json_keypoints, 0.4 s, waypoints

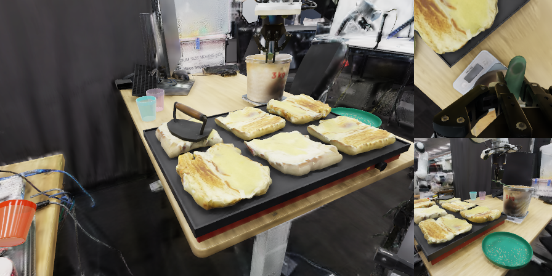R 722 -232 213, -1 0 -100, 83 55 -1, 21. Camera 205 528 382, 66 -57 -48, -66 -75 -2
{"arm": {"points": [723.2, -232.1, 333.0, 704.9, -243.2, 213.2, 738.7, -220.7, 212.8]}}

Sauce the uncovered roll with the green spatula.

{"arm": {"points": [725.1, -230.8, 332.3, 715.2, -234.4, 212.3, 731.7, -223.1, 212.3]}}
